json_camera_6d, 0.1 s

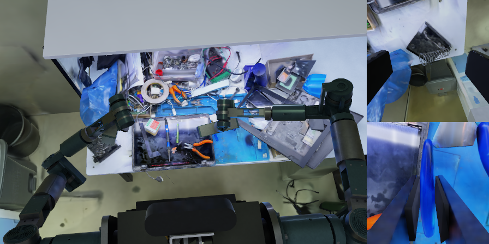R 128 30 1327, -2 7 100, 97 -25 3, 13. L -263 35 1175, -25 35 90, -17 90 -40, 73. Camera 1297, -1 -35 -94
{"right": {"position": [0.128, 0.030, 1.327], "rotation": [-0.251, -0.966, 0.068, 0.968, -0.249, 0.034], "gripper": 0.013}, "left": {"position": [-0.263, 0.035, 1.175], "rotation": [0.954, 0.250, 0.164, -0.168, 0.903, -0.395], "gripper": 0.073}}

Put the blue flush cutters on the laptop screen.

{"right": {"position": [0.063, 0.018, 1.324], "rotation": [-0.069, -0.994, 0.089, 0.997, -0.067, 0.031], "gripper": 0.000}, "left": {"position": [-0.263, 0.035, 1.175], "rotation": [0.954, 0.251, 0.165, -0.169, 0.903, -0.395], "gripper": 0.072}}
